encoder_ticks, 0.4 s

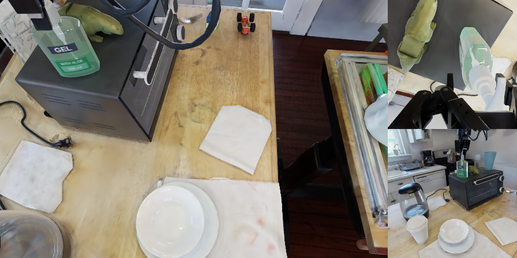R joints -4 31 9 -68 -3 107 -12, 747 41 330, 13 4 -99, -28 96 0, 57. Camera 509 346 574, 2 -46 -89, -100 -7 1
2002,2402,2155,1274,2010,3261,1913,57

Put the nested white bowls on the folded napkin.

2002,2399,2154,1289,2012,3242,1911,56
